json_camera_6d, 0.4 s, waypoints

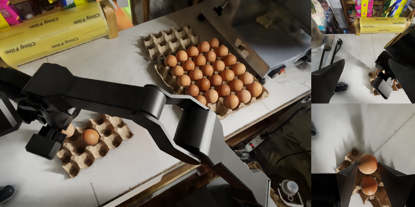R -250 65 553, -30 39 87, 29 -83 47, 38. L -323 25 351, -34 -29 90, 90 -39 21, 86. Camera 611, 1 -49 -87
{"right": {"position": [-0.250, 0.065, 0.553], "rotation": [-0.908, -0.397, -0.134, 0.295, -0.832, 0.470], "gripper": 0.038}, "left": {"position": [-0.323, 0.025, 0.351], "rotation": [-0.291, -0.874, -0.388, 0.896, -0.392, 0.210], "gripper": 0.086}}

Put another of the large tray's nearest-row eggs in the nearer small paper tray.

{"right": {"position": [-0.250, 0.078, 0.574], "rotation": [-0.907, -0.399, -0.134, 0.297, -0.833, 0.467], "gripper": 0.033}, "left": {"position": [-0.323, 0.025, 0.351], "rotation": [-0.291, -0.874, -0.388, 0.896, -0.391, 0.210], "gripper": 0.086}}
